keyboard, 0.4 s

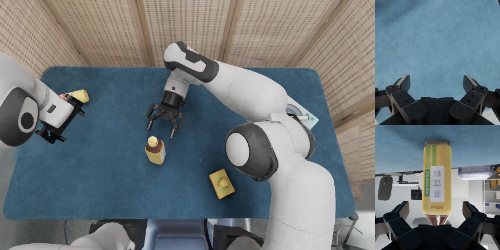R -93 733 243, -33 26 -91, 94 0 -34, 85. L -362 616 225, 0 100 0, -45 0 -89, 85. Camera 863, 1 94 35, 100 -1 0

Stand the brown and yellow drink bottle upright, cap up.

R> r5 w3 e1 x1 L> x1
